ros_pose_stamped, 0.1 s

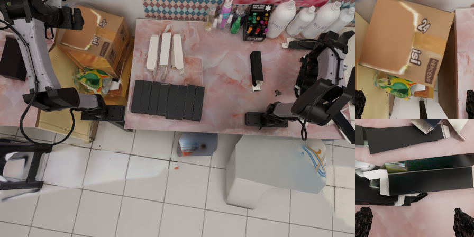R 160 -565 133, -17 -46 -87, -94 33 2, 76. L 274 444 329, 50 2 -87, -1 -100 -2, 94. Camera -204 20 987, 19 1 -98, 5 -100 0
right_pose: {position: {x: 0.1599, y: -0.5648, z: 0.1332}, orientation: {x: 0.562, y: -0.788, z: 0.140, w: 0.210}}
right_gripper: {position: 0.0756}
left_pose: {position: {x: 0.2735, y: 0.4440, z: 0.3292}, orientation: {x: -0.966, y: 0.006, z: -0.256, w: 0.011}}
left_gripper: {position: 0.0940}

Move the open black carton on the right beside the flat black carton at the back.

right_pose: {position: {x: 0.1134, y: -0.6214, z: 0.1320}, orientation: {x: 0.493, y: -0.839, z: 0.115, w: 0.201}}
right_gripper: {position: 0.0761}
left_pose: {position: {x: 0.2734, y: 0.4440, z: 0.3293}, orientation: {x: -0.966, y: 0.006, z: -0.256, w: 0.011}}
